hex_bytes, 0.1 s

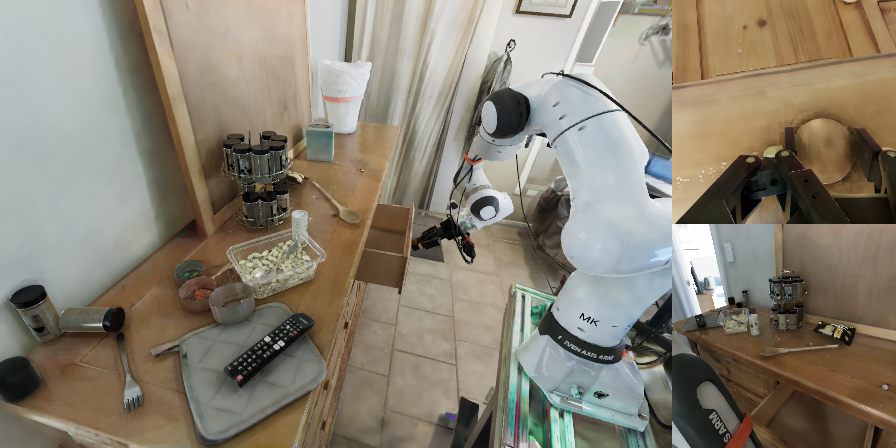R 328 695 980, -78 62 8, -24 -18 -95, 46. Camera 505, 3 53 85, 100 -5 0

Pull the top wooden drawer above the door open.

8438007B0800800800EFC
